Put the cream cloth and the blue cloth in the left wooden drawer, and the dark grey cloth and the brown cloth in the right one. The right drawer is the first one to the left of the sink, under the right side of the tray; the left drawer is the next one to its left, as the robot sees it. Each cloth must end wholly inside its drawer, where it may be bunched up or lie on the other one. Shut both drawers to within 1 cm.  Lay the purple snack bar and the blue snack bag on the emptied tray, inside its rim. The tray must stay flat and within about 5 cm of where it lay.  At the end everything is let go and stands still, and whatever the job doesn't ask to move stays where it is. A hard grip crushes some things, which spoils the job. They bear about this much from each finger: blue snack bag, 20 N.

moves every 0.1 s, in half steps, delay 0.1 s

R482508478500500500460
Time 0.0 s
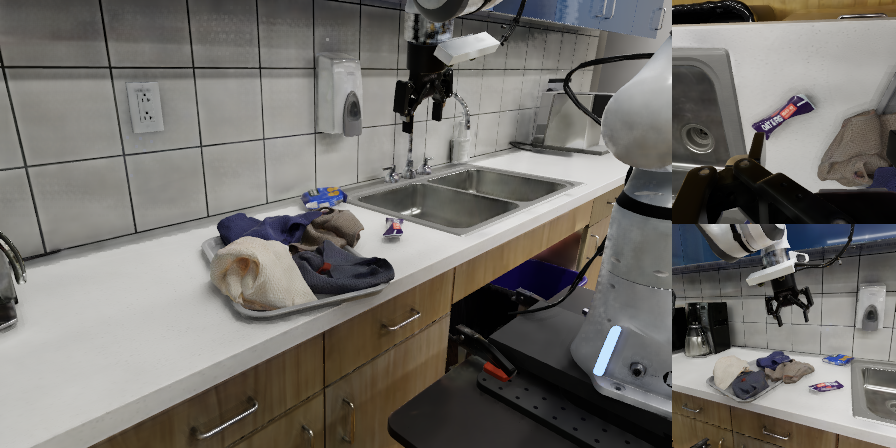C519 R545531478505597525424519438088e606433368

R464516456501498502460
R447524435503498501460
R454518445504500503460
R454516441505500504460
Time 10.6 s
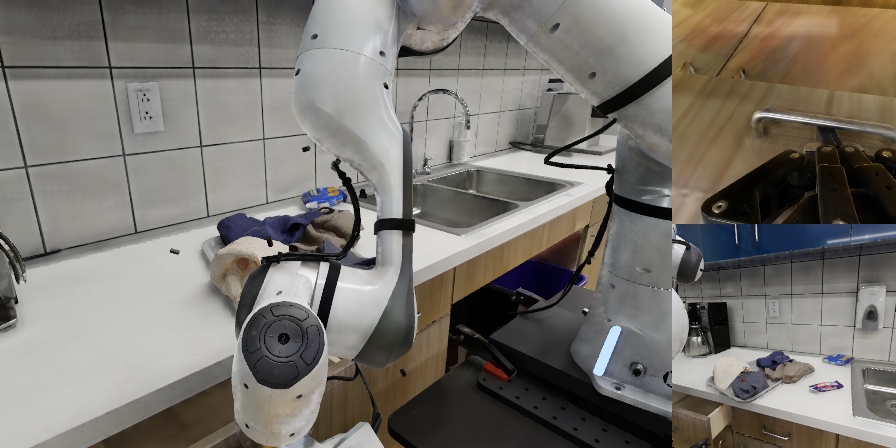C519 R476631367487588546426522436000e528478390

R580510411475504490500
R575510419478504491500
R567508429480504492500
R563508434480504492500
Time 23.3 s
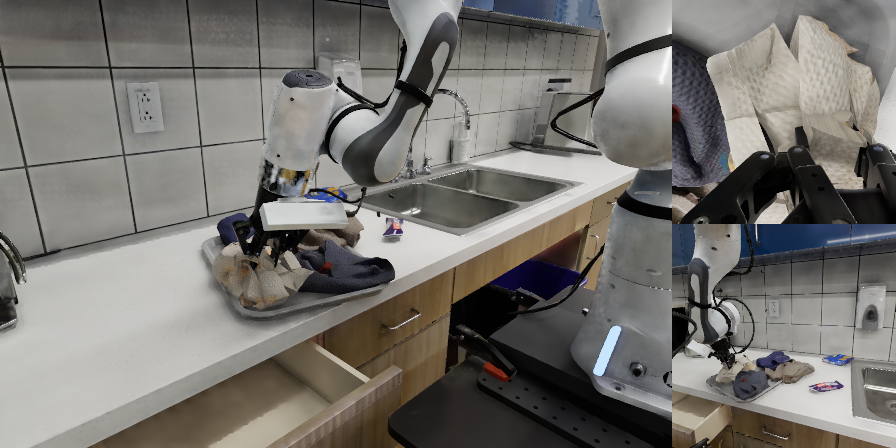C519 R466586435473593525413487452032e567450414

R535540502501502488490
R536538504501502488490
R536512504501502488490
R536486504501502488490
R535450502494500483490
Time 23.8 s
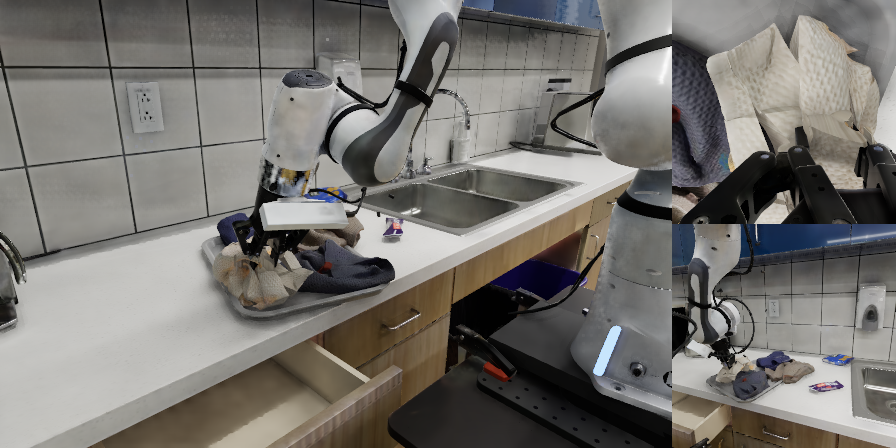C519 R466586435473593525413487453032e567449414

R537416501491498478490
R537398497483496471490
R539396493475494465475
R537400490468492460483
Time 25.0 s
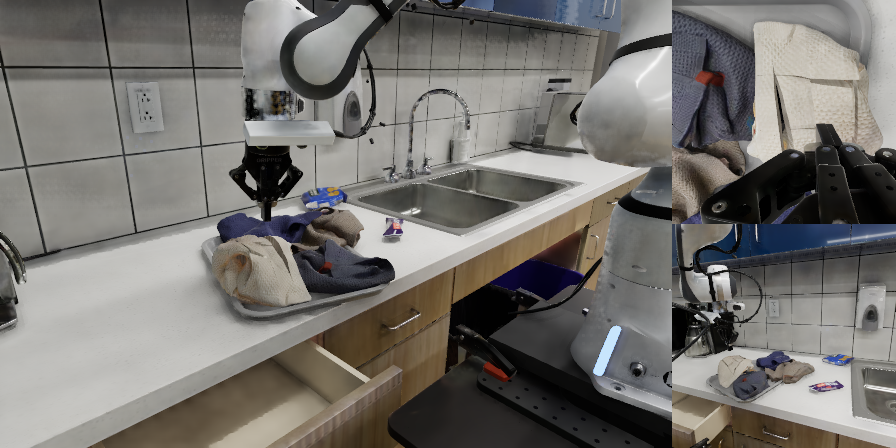C519 R468564438491599508410496457001e576443409

R506522481505498502540
R502530470510496506540
R498538461514494509540
R499540458516494510540
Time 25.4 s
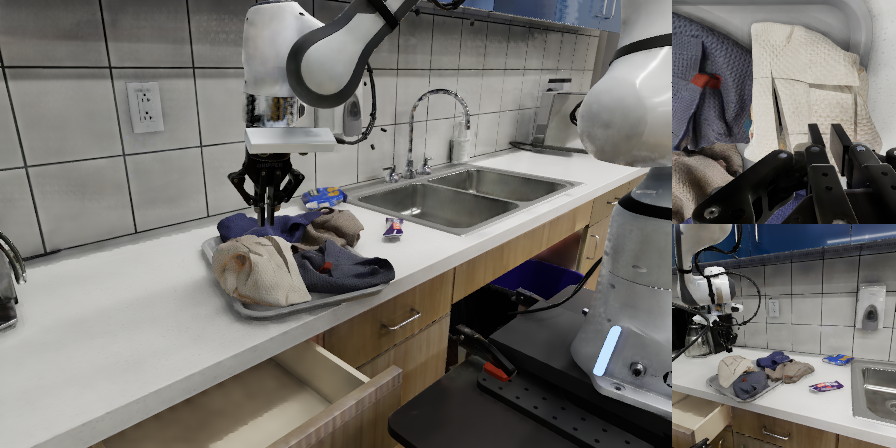C519 R468567436489599511410495456018e575443408

R499538462518494509540
R499536467518494509540
R497538472521494510540
R496544475523494513539
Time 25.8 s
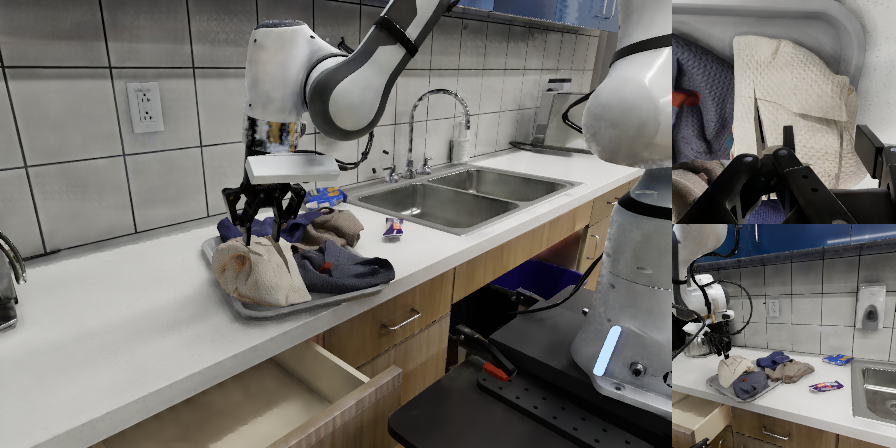C519 R467573430483597518412494452054e572444407

R494554485516496510530
R491564491507498505521
R487568505501498502512
R480568515
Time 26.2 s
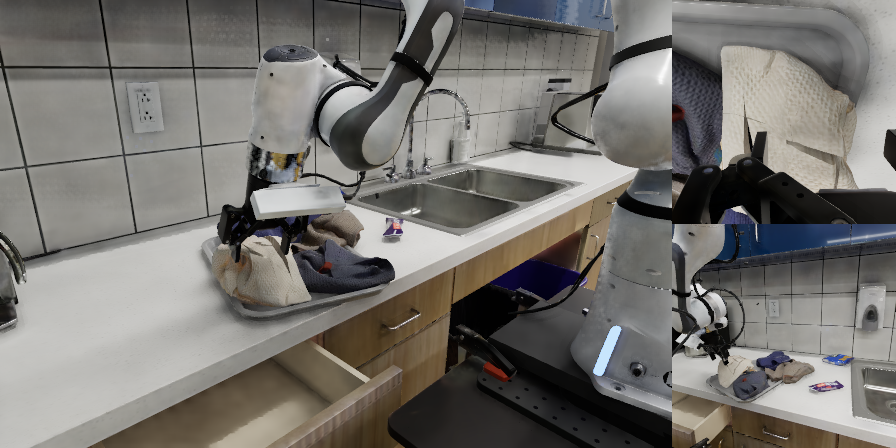C519 R466580427479594526414494450087e568446407

R480552517
R477546516
R478540514
R479536511
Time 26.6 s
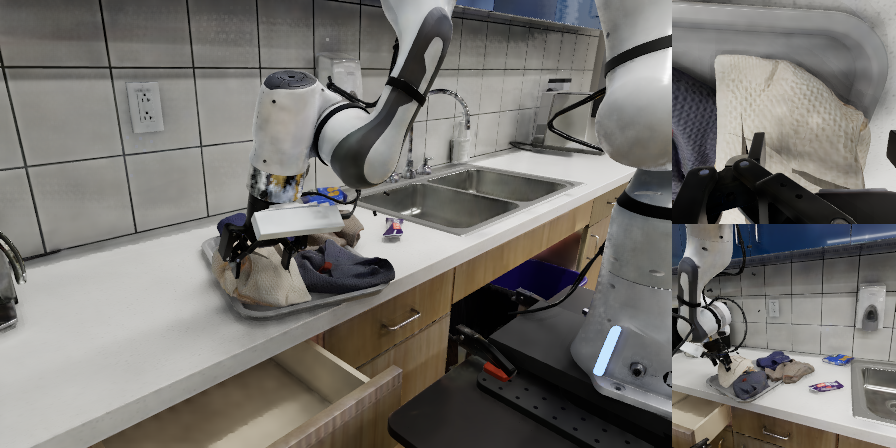C519 R465588429479594525414494450089e564450412

R481526507
R484522508
R484520508
R485520510
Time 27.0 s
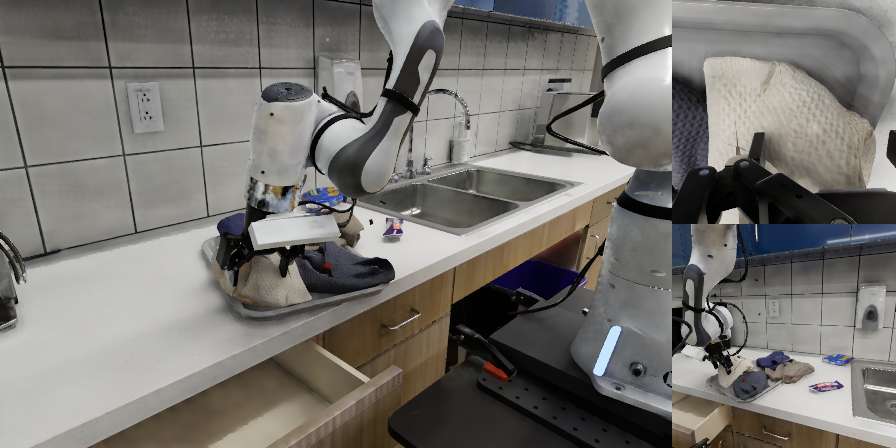C519 R464592429479594525414494450089e562453415

R487524509
R486526507
R486526507e476518501
R488522506
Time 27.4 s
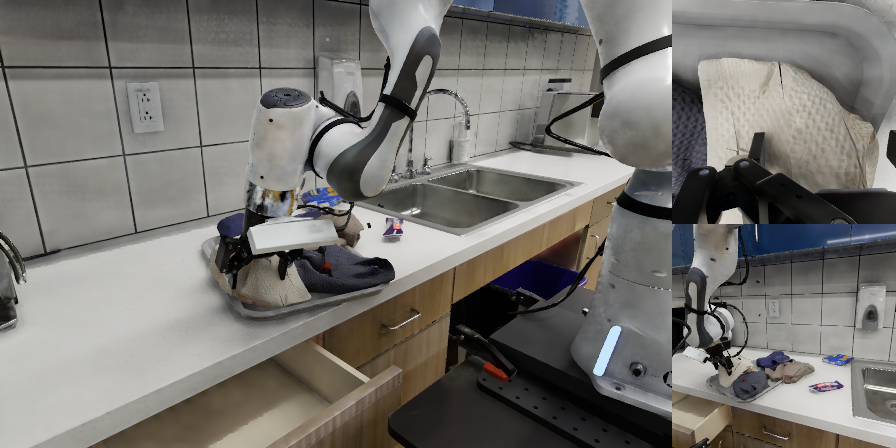C519 R463594430478594525414494450089e560454415

R491520505
R495520503
R496520502
R496518502
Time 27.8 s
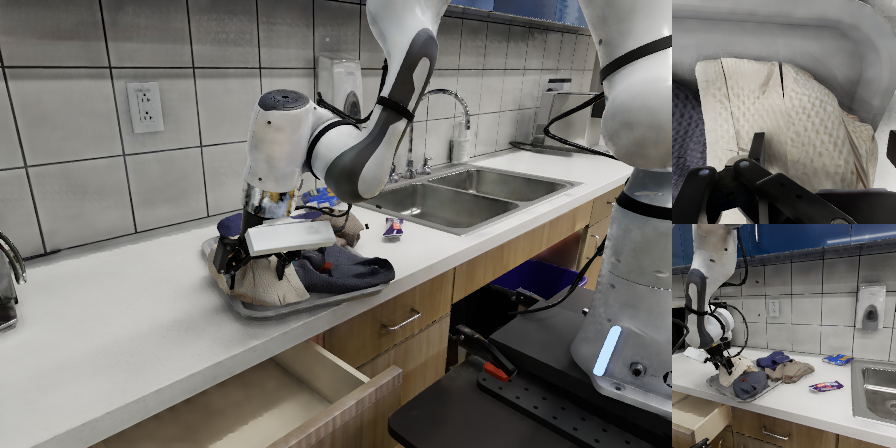C519 R462594431478594526414494449089e559455415

R496518502
R496518502
R496518502
R496518502499500498460
R496518502499500498460
R498520501499500498460
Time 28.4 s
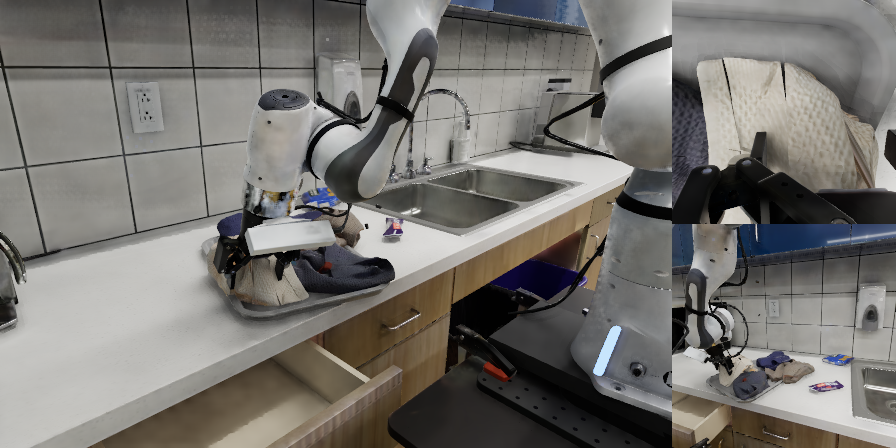C519 R462593431478594526414494449081e559454415

R501528497496500497460
R503530492496500497460
R503534489496500497460
R503534487496500497460
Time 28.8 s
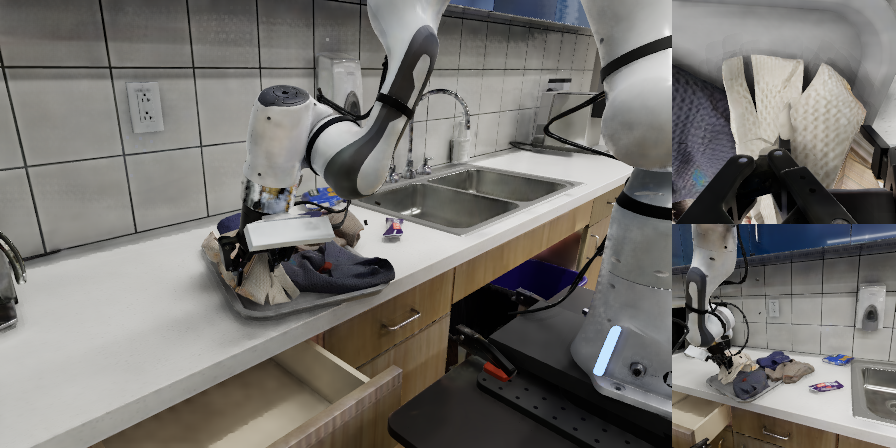C519 R461592433477593527414494450052e560454414

R505536488495500496460
R505536488495500496460
R505536488495500496460
R505536488495500496490
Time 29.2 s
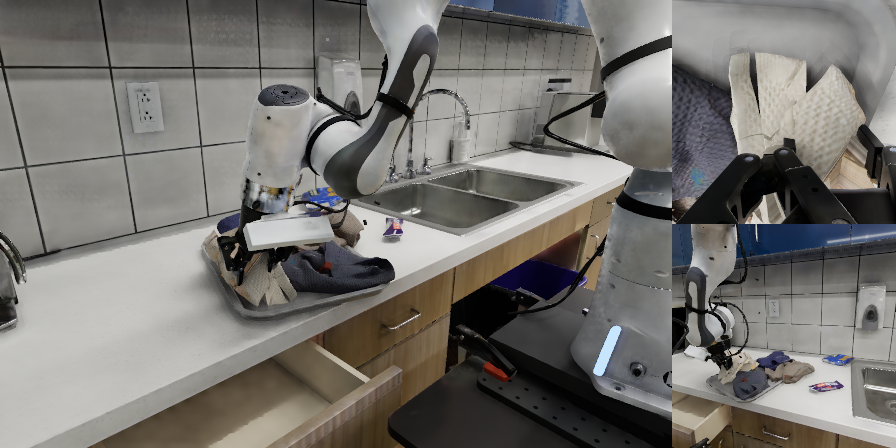C519 R461592432477593528414493450048e560454414

R505536488495500496490
R505536488495500496490
R505536488495500496490
R505536488495500496490
R505536488495500496490
R506536490495500496490
R506536490495500496490
R506538490495500496490
R506538490495500496490
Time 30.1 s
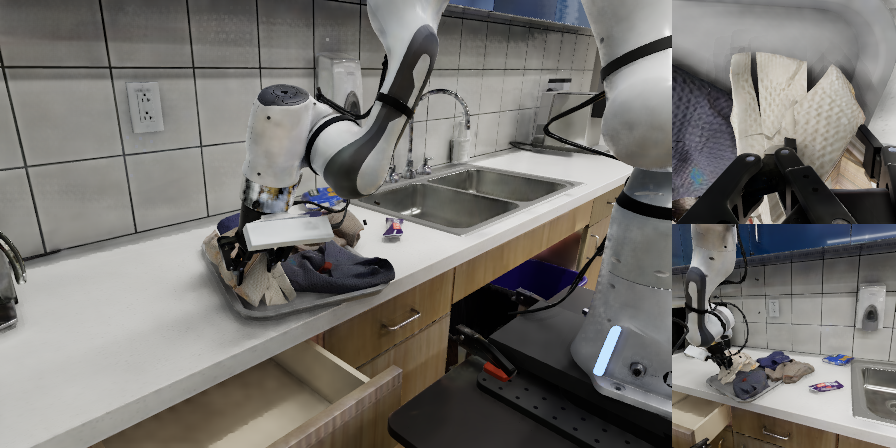C519 R461592432477593528414493450047e560454414

R506538490495500496490
R506538490495500496490
R506538490495500496490
R506538490495500496490
R506538490495500496490
R506538490495500496490
R506538490495500496490
R506538490495500496490
R506538490495500496490
R506538490495500496490
R506538490495500496490
R506510490495500496490
R506484490495500496490
R508446489488500490490
R509412491486498485490
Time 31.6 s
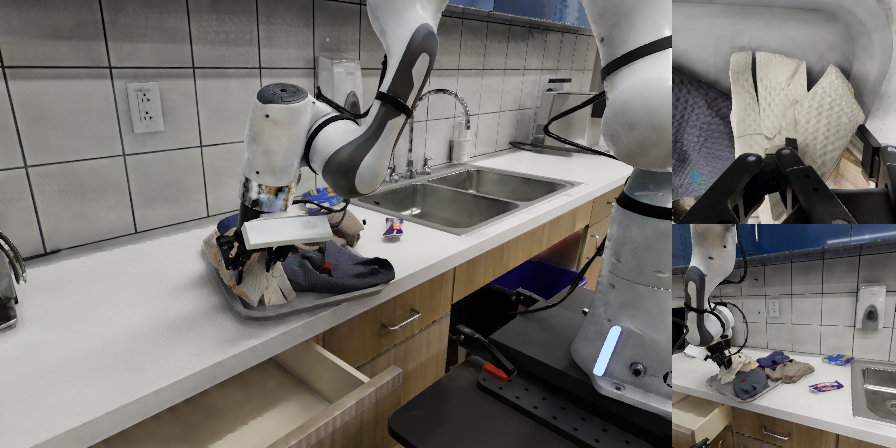C519 R460591431477594526413492451046e561453414

R514388497478498475490
R521376502475496468490
R521376501467494463490
R516380496465492462490
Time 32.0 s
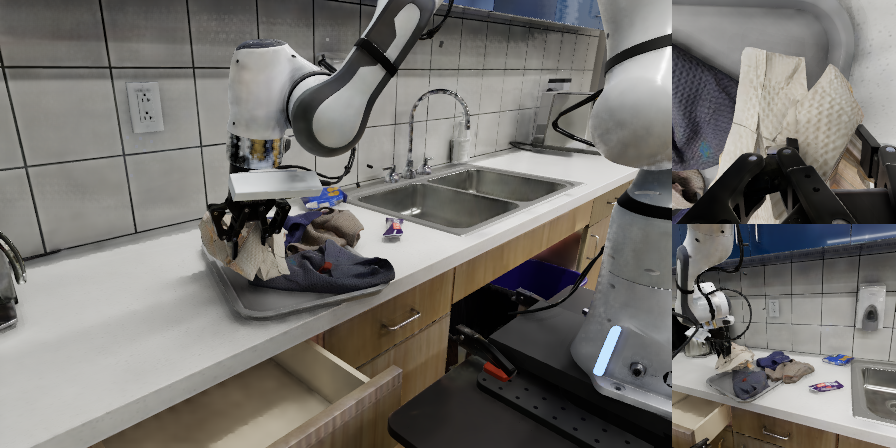C519 R461576431487598515412495453045e567449413

R512384492460492462490e502504508
R507386487456492462490
R501420484464492474490
R494456483474492484490
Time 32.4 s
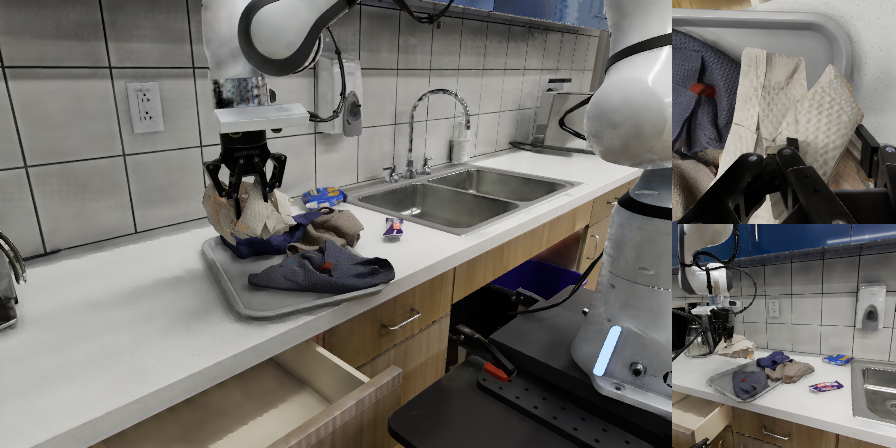C519 R463561432504600501411504454045e569447412

R494488479480494492490
R497502477486494494490
R498500479488494495490
R500494482489494497490
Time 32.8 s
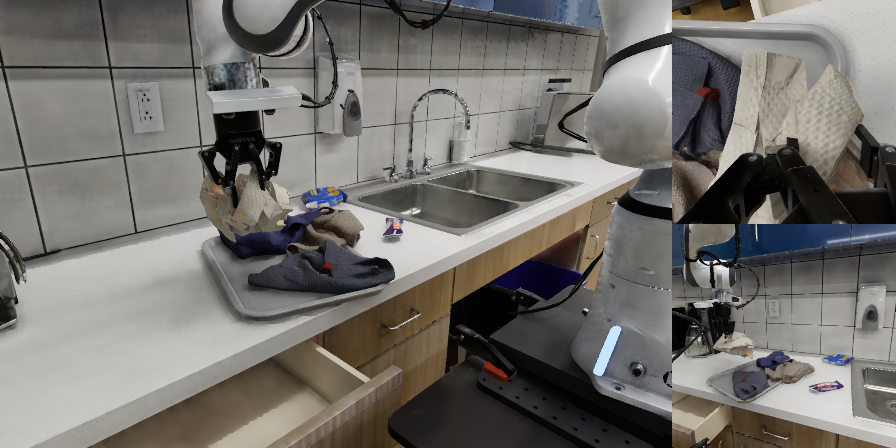C519 R462556432509599493412504453045e568449415

R498490487492494497490
R499492494
R501496497
hold
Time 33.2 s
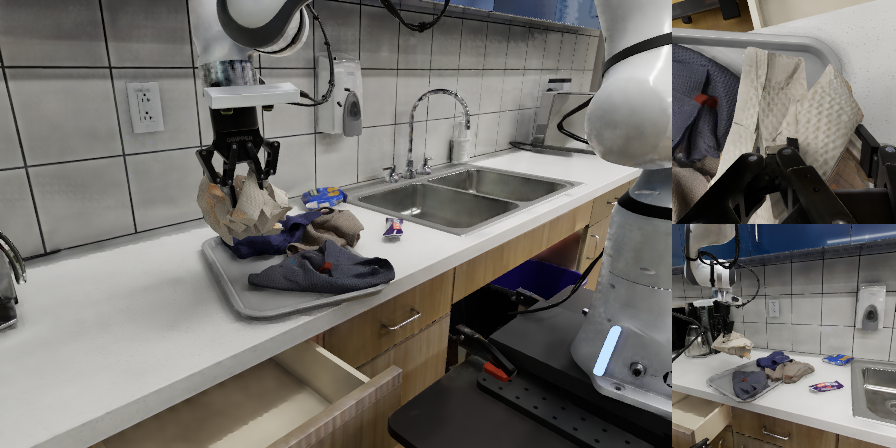C519 R462555430510599490413504450045e567450415

hold
hold
R510502472499498498490
R521500444496496497490
R530500419494492496490
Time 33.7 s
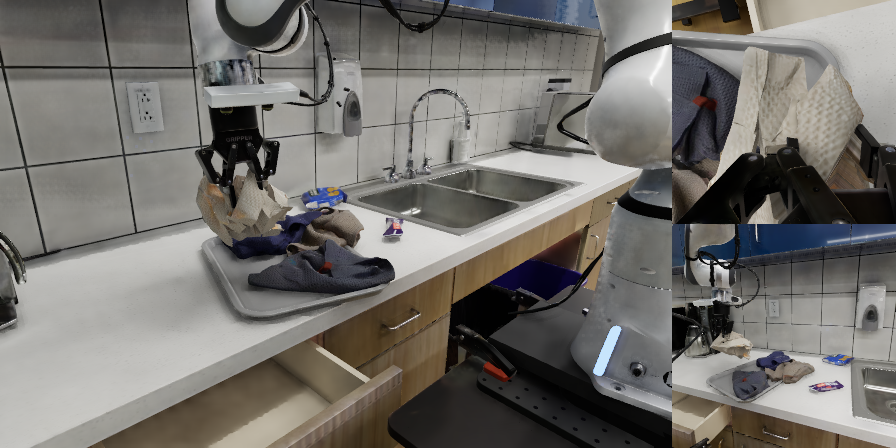C519 R462555429511599489413504450045e567450415

R531500434496494497490
R541498436498494496490
R548496435500494496490
R552496426500492496490
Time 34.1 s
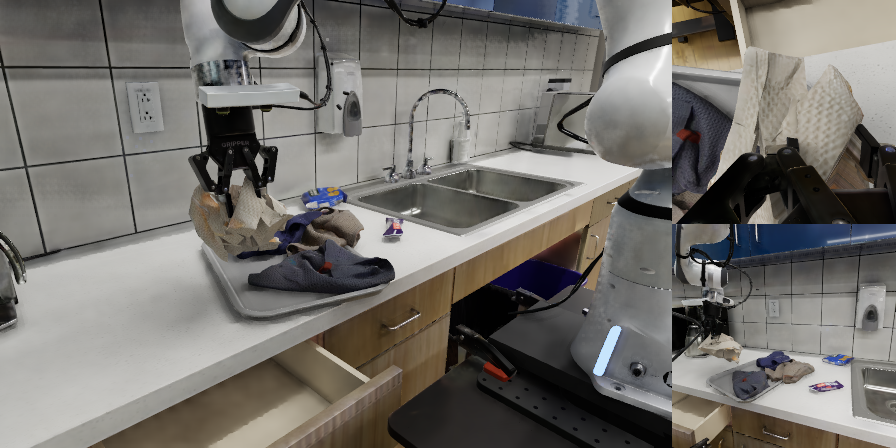C519 R464556416513598483416502446045e567449413

R546496445503494496490
R548498444503494496490
R550498440501494497490
R552500431498492496490
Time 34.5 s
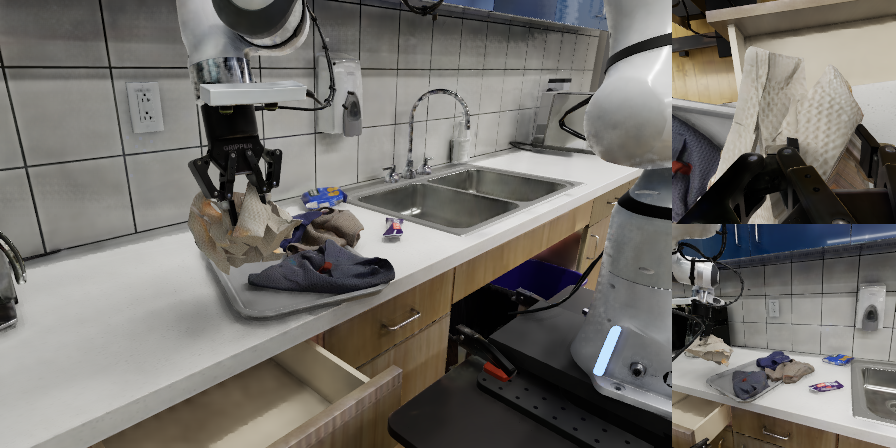C519 R467555404516597480418501443045e569446410

R546502449501494497490
R546504449503494496490e521468440
R546504445503494496490e522468437
R548504432501494497490
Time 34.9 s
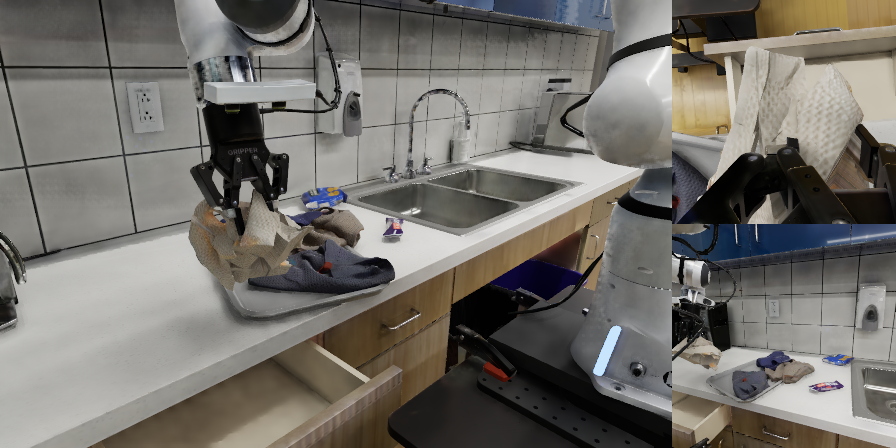C519 R472555393519595476421500439045e570444406

R540504450504494498490
R541516452504494498490
R540530450504494498490
R541544441501492497490
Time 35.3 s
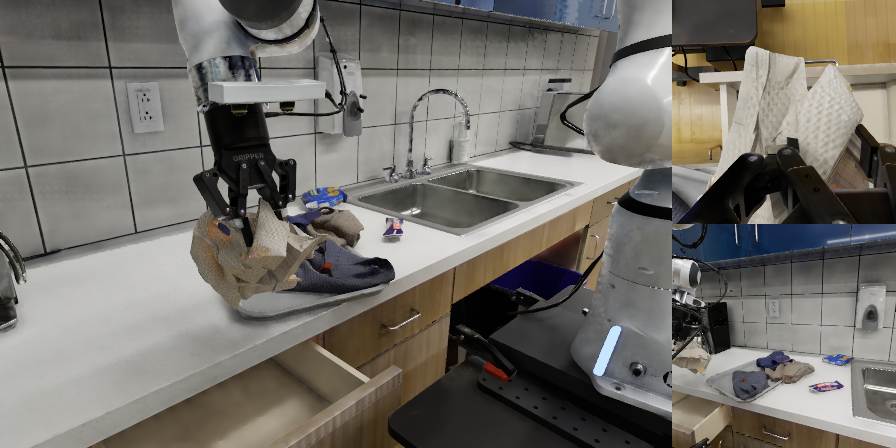C519 R476555382522594473423500436044e571442402

R530538458
R524556468503498501490
R518574477501502502490
R518592477500504500490
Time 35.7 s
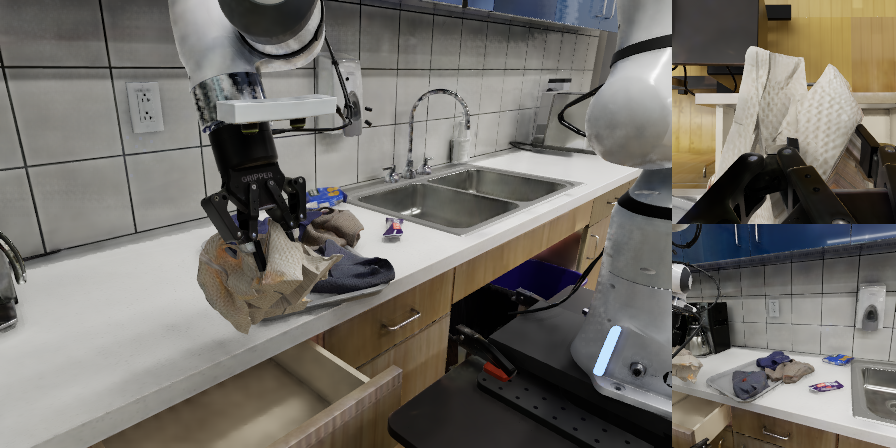C519 R481560373526593473426501432044e570442401

R512582489
R510590497
R504596503504506498490
R505606504504506498490
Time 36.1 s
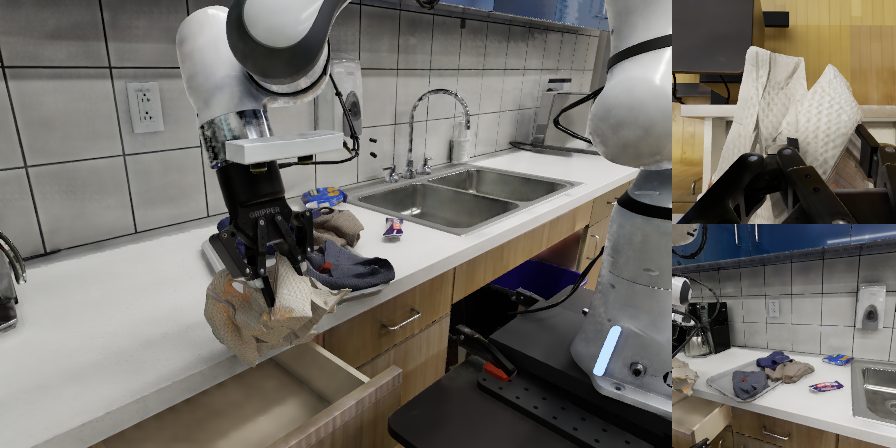C519 R483570370527591470427500432044e566446405

R502588504504506498490e462534526
R503590501503506501490
R501594502504506500490
R502602504504504500490
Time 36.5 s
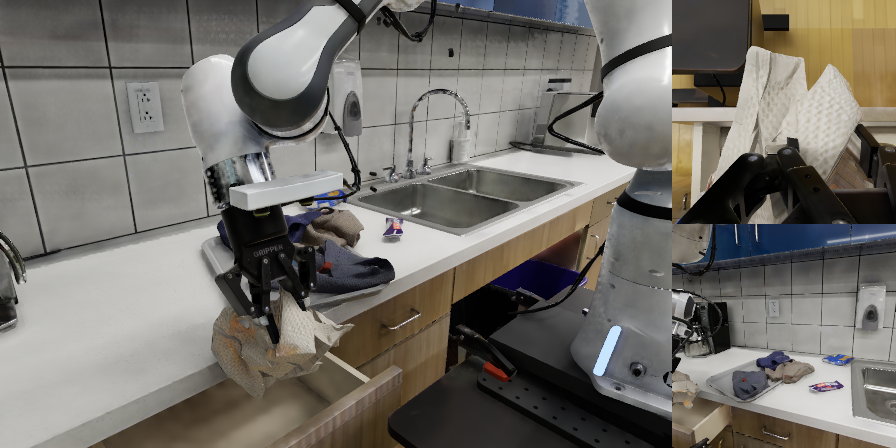C519 R484582370529590468426499432044e560452410

R502582504504504500490
R496584506505504502490
R489588510508504503490
R486576512511504503490
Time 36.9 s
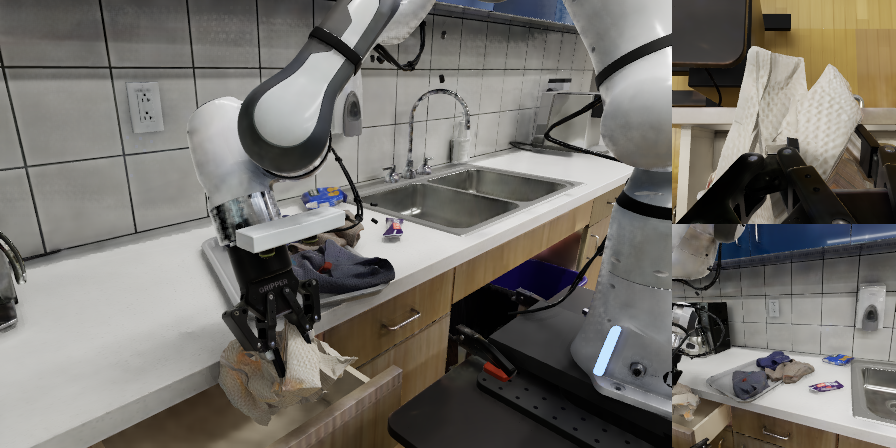C519 R485594369530590467427500432044e554458413

R479580520518504509490
R470584529528504515490
R472570528526504516490
R470568529532504519490
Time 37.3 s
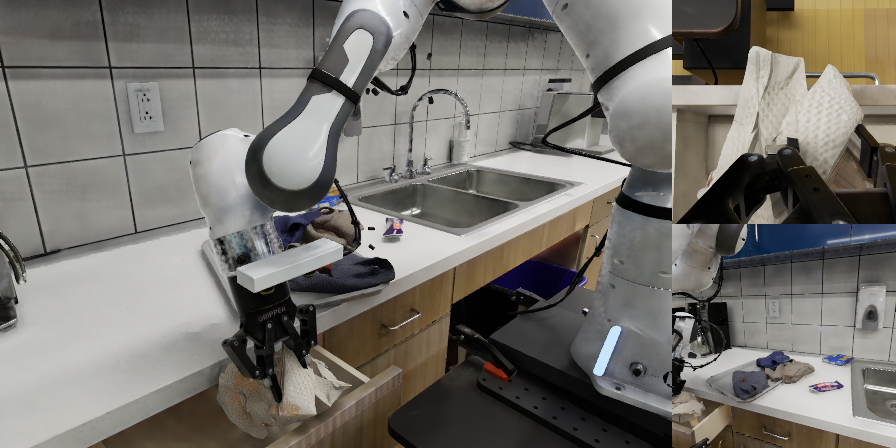C519 R483606372527592473427502432044e549463414

R466568535539502523490
R467572537545502526490
R472574533548500527490
R471564531547498530490
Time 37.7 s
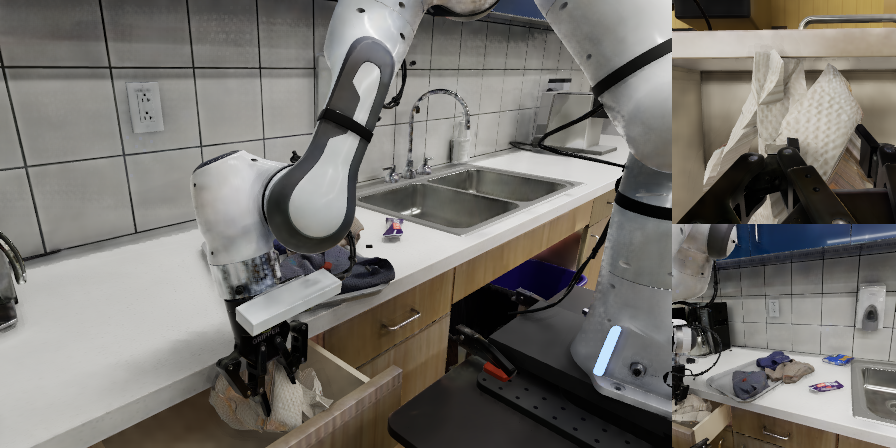C519 R478616378518598491426507433044e543465408

R469554532545498531490
R475534522532500524490e470502419
R473522523530498523490e476502422
R472516524527498522490
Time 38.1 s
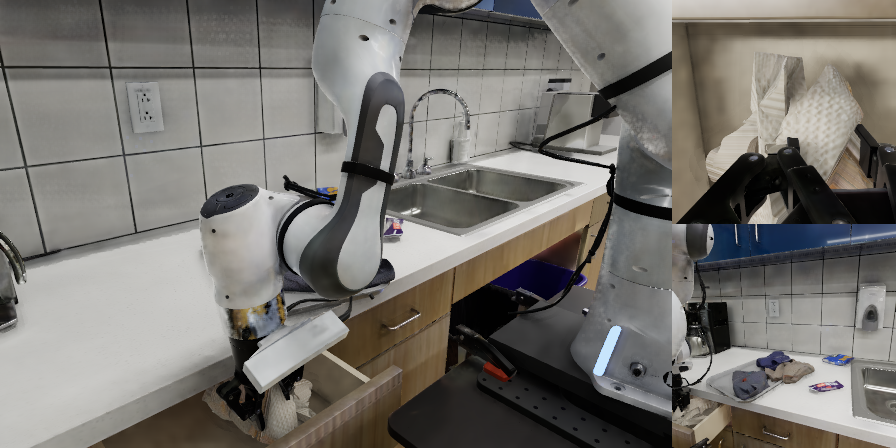C519 R475624383507599513427514433044e536467395

R471512526527498522490
R480510515517498516490
R484510508512498514490
R486510507509498513490
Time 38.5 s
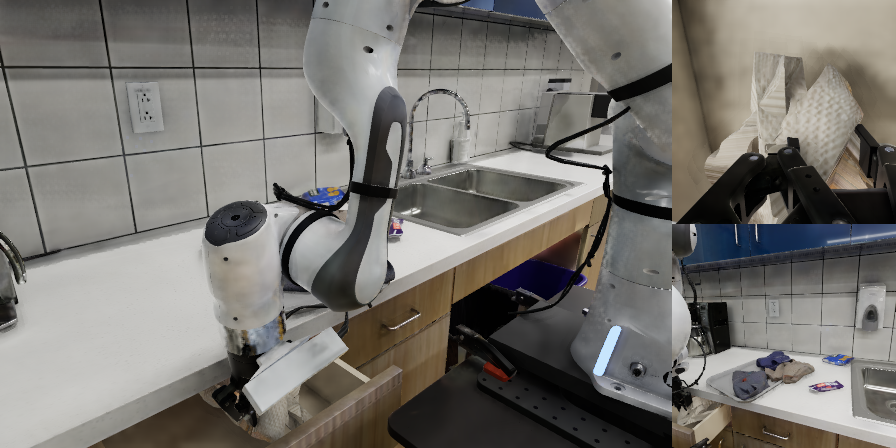C519 R471626387500596526427518434044e534467387

R487512509510498515490
R488514506510498515490
R488514504509498513490
R489514501509498513490
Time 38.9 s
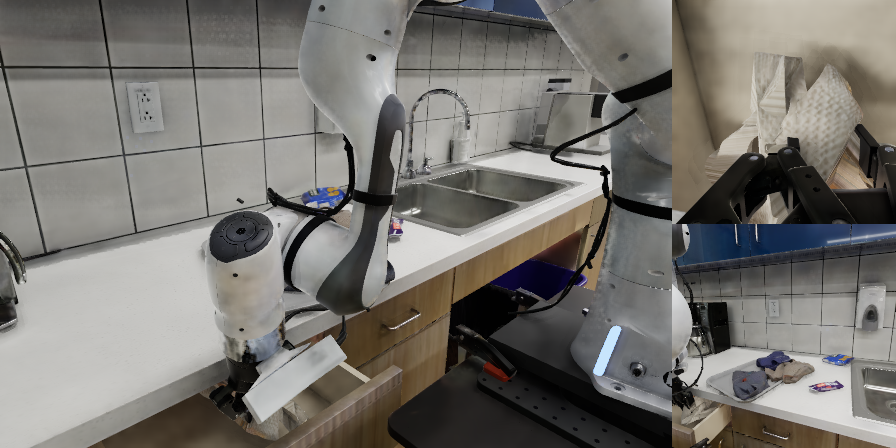C519 R469626390494594534427520435044e532468382

R493512499505498511490
R498512496502498508490
R502510495
R504508494
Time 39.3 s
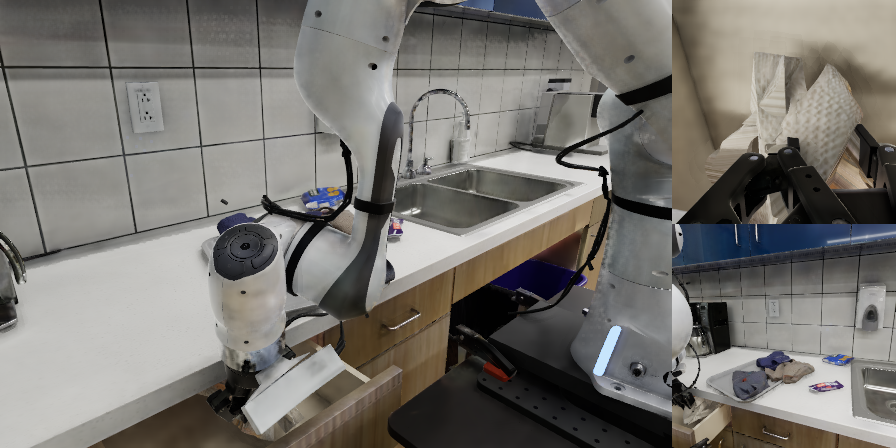C519 R467627391491592539427521435044e531470379

R505506493
R505506493
R507506492
R508506494
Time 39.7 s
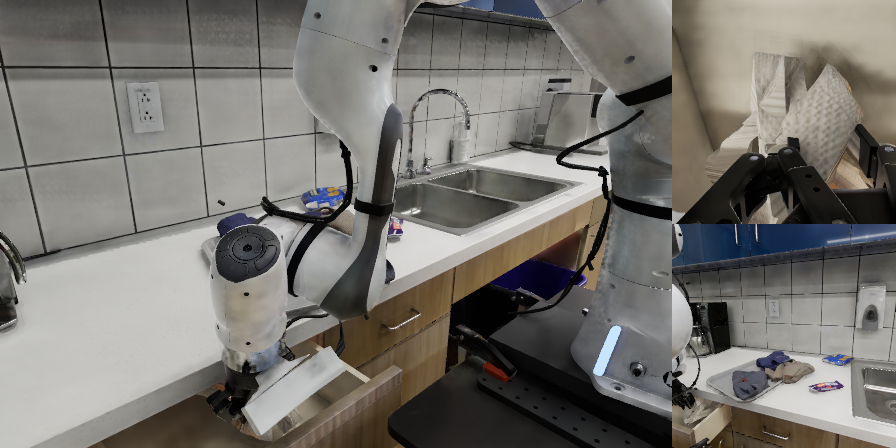C519 R467627391490592539427519435044e531470379

R509502495
R507500496
R505498497
R504496498
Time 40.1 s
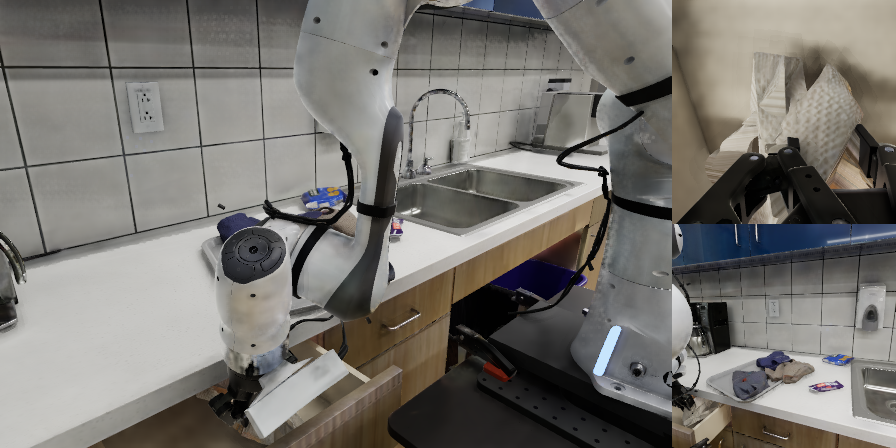C519 R467628390489592538427518434044e531470379

R503496501
R501494502
R501494502
R500494500
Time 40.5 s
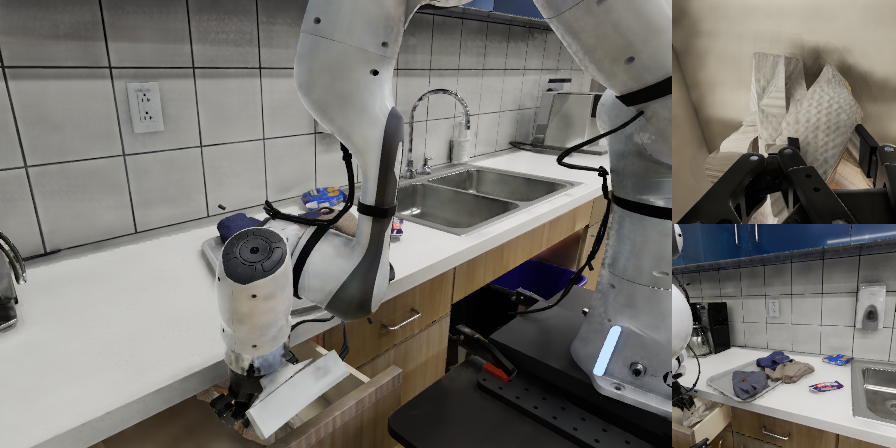C519 R468629390489592537427518434043e531470379

R500494500
R500494500
R500496500
hold
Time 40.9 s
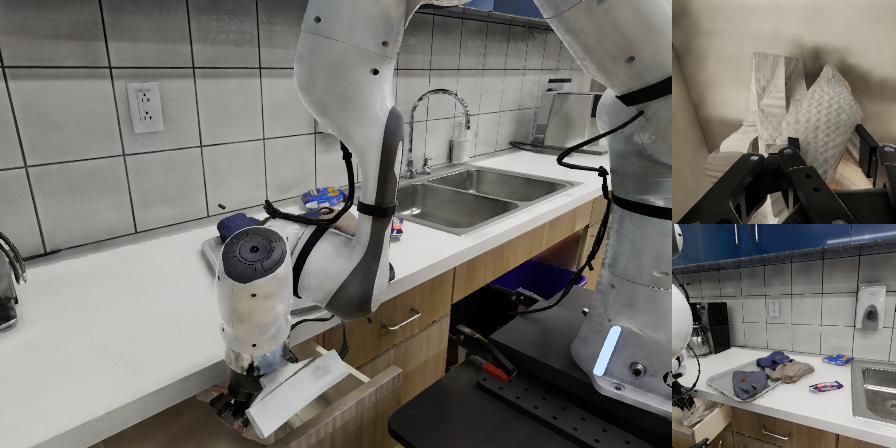C519 R467628390489592537427518434043e531470379

hold
hold
hold
hold
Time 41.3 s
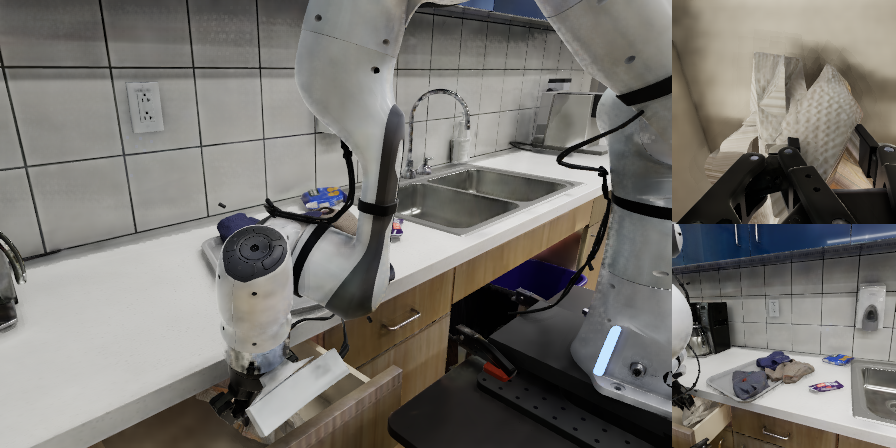C519 R468628390489592537427518434043e531470379

hold
R504494498497502499540
R504486495495502498540
R507480492492502497540
R510476488489502497536
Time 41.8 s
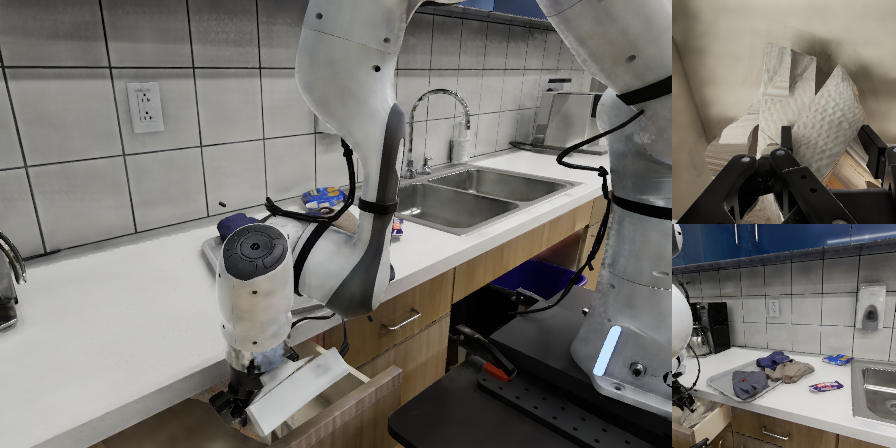C519 R468627390489592537426518435057e531469379

R514468484483502493527
R519460479478502493518
R523440475469502491509
R528420472461504491500
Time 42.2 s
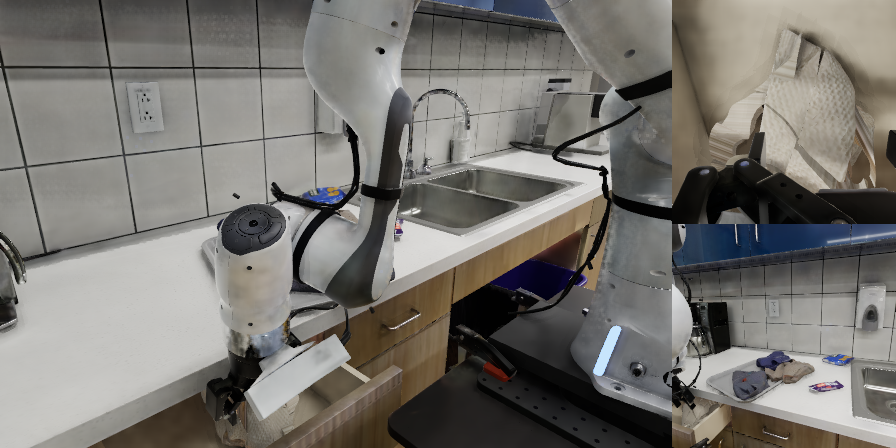C519 R469623388491595531426514435088e535465382

R527392475459504485500
R526368480458502483500
R522352491463500481500
R521344496466498477500
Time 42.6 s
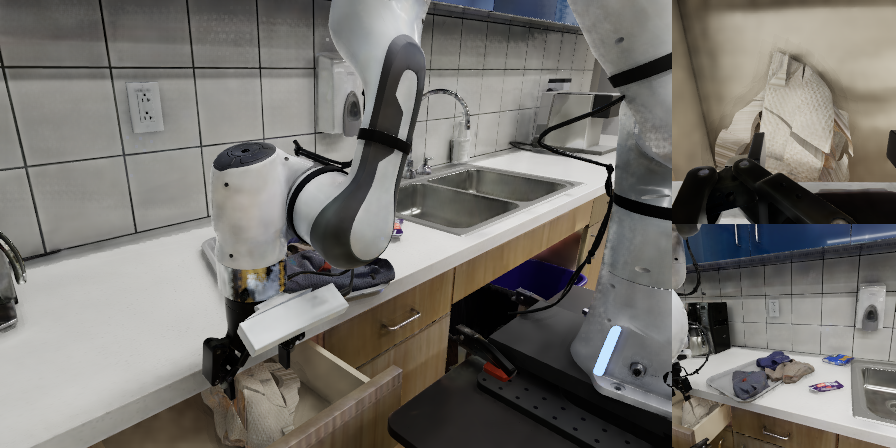C519 R470608384497599511424505436089e545456392

R517344502466496477500
R512344505465496475500
R504356529466498477500
R493364551467500479500
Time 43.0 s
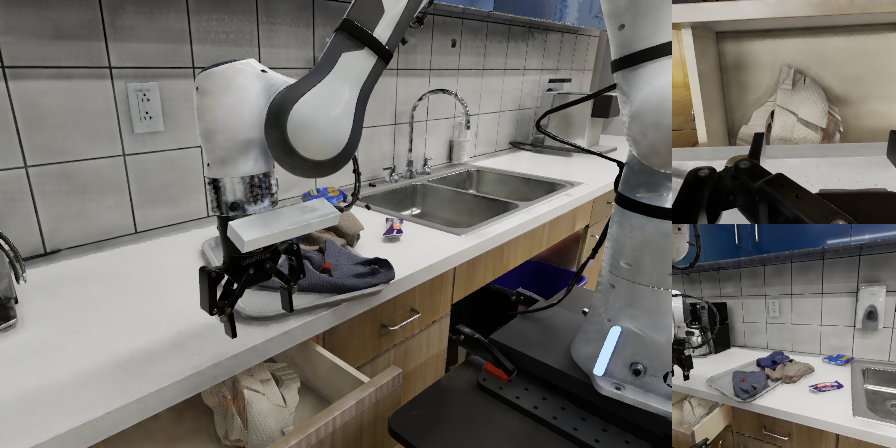C519 R473588385507600497424503436089e558447396

R486398568476504488500
R480426575485506497500
R482448574492508502500
R487468545492504502500
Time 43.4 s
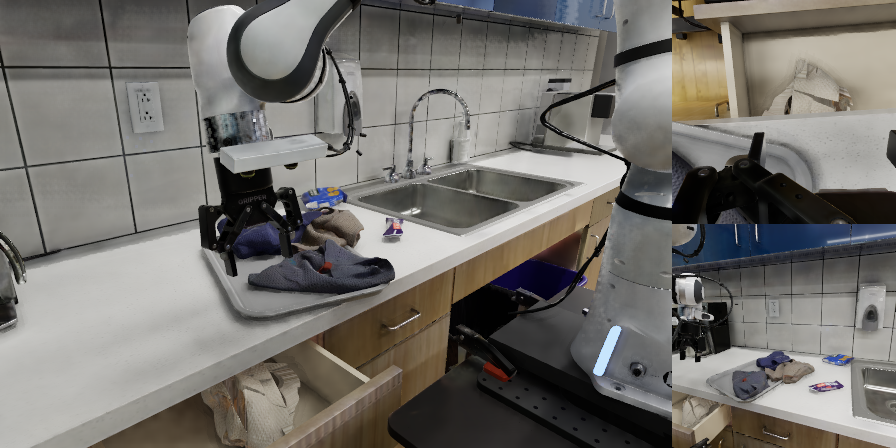C519 R472571398513598489422503438089e565443397

R487476549495504503500
R486480561496506502500
R484480578499508503500
R485482564
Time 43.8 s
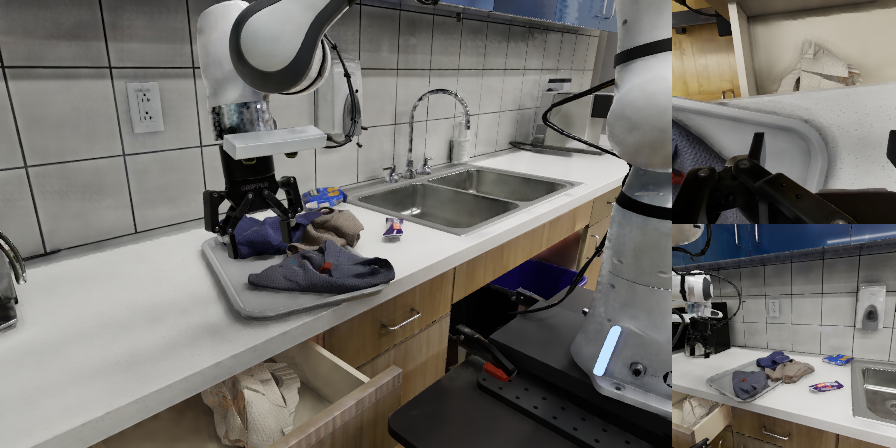C519 R471569407511599489419502442089e566443398

R485486571499504503500
R483488576499504503500
R480490589502504504500
R482494570
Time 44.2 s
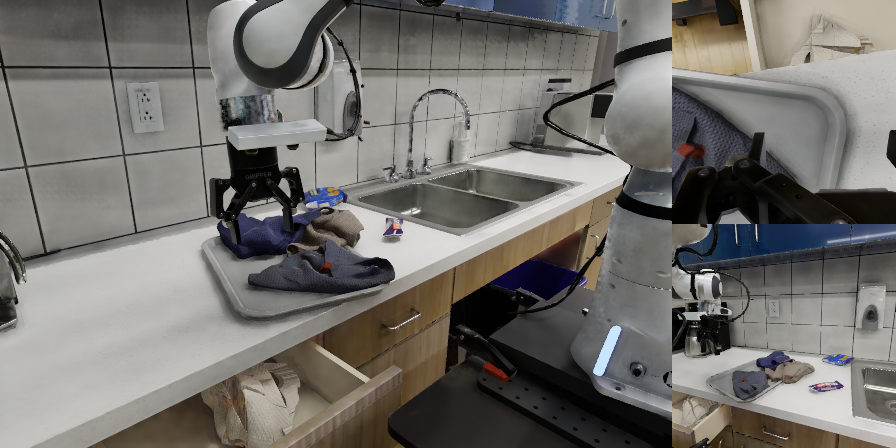C519 R471567418508599491416502445089e567443400

R478496572499502503500
R477500577500504504500
R472500591500504504500
R474502572
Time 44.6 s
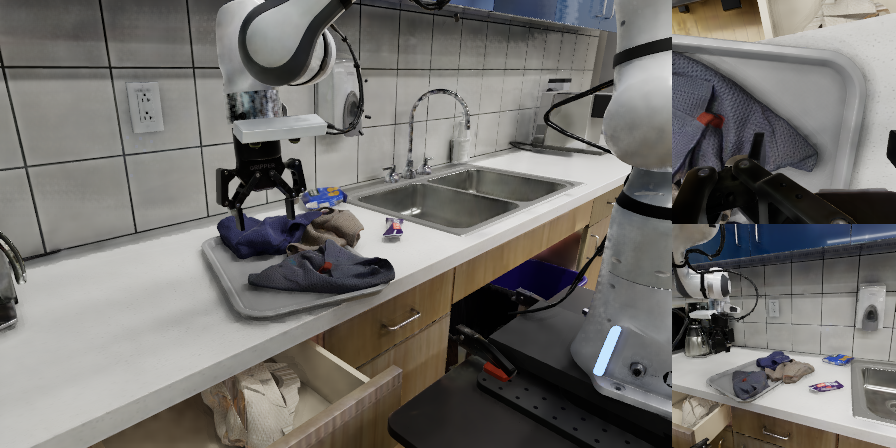C519 R470566427507600493415502448089e567444402

R473504575498504505500
R471504580498504505500
R471502593501506506500
R473504575500504504500
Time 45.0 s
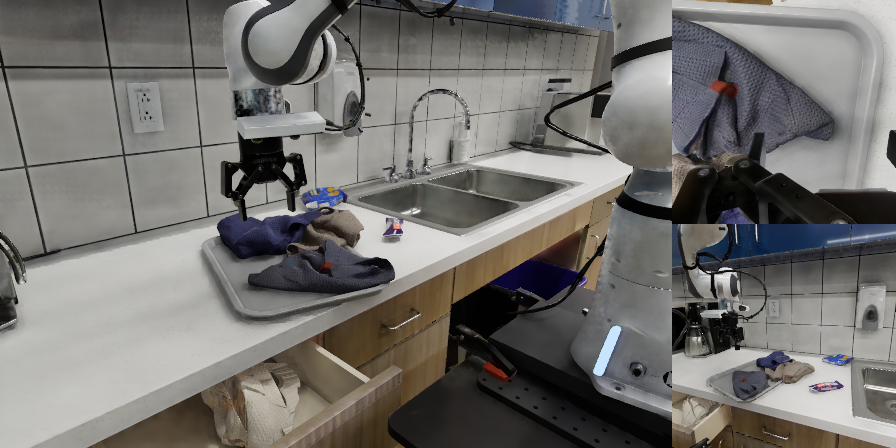C519 R470565440505600496412502452089e566445405

R472506577500504504500
R470506583501504506500
R468506595501504506500
R472506577499504507500
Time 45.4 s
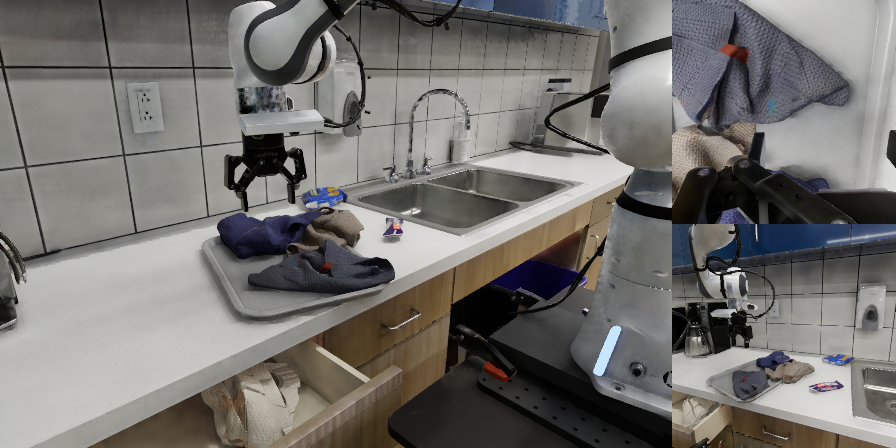C519 R468565451503600499411502455089e566447409

R472508582499504507500
R472508586501504506500
R470506599501504506500e474540541
R472508577501502506500
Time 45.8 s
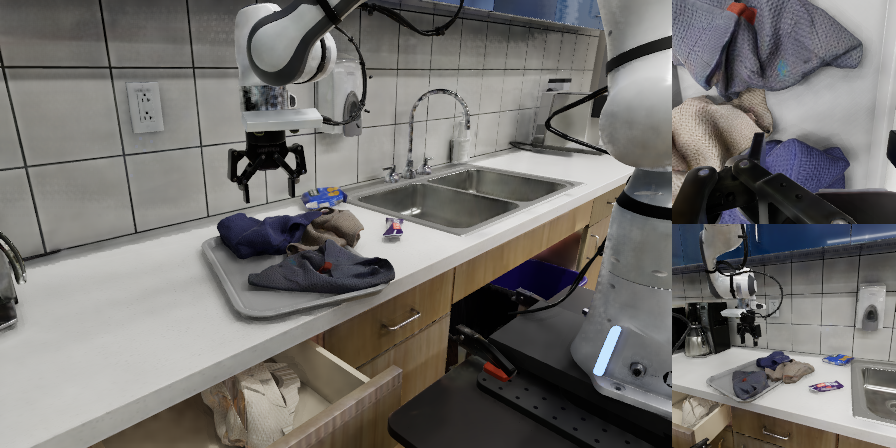C519 R467564462501600501409501459089e565450412

R471510580501502506500
R468510582501504506500
R467510589501504506500
R470510576501504506500
